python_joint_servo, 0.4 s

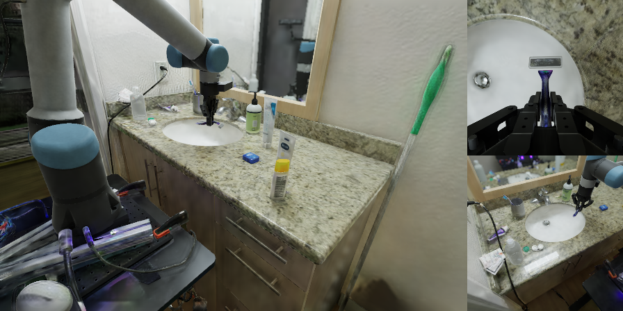R joints -184 -80 113 -123 -90 63, 510 102 82, 0 1 -100, -92 -40 0, 12. Camera -92 -575 375, 66 60 -45, 68 -73 3
arm.servo_j([-3.205, -1.397, 1.969, -2.142, -1.568, 1.097])
arm.gripper.move(0.012)

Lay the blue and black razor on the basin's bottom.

arm.servo_j([-3.017, -1.183, 1.809, -2.194, -1.570, 1.375])
arm.gripper.move(0.000)
